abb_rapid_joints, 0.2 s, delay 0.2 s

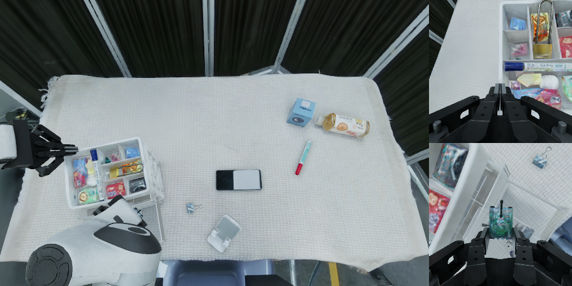R joints 5 3 55 -138 -22 147 81, 275 197 175, 23 5 -97, -71 -67 -20, 32. L joints -43 -36 64 -147 2 140 54, 457 335 263, 31 -43 -85, -95 -21 -24, 1. Camera 243 -39 851, 36 -1 -93, -2 -100 1
T_ROB_R: MoveAbsJ [5.0,2.8,55.0,-138.2,-22.3,146.8,80.6], vmax, fine, tool0;
T_ROB_R: g_MoveTo 32.0;
T_ROB_L: MoveAbsJ [-43.0,-36.1,63.9,-147.3,2.3,140.0,53.9], vmax, fine, tool0;
T_ROB_L: g_MoveTo 1.4;

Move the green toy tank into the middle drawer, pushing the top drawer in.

T_ROB_R: MoveAbsJ [1.1,2.0,58.7,-140.1,-13.3,147.0,39.1], vmax, fine, tool0;
T_ROB_R: g_MoveTo 0.1;
T_ROB_L: MoveAbsJ [-43.0,-36.2,64.5,-147.7,2.1,140.0,54.1], vmax, fine, tool0;
T_ROB_L: g_MoveTo 0.0;
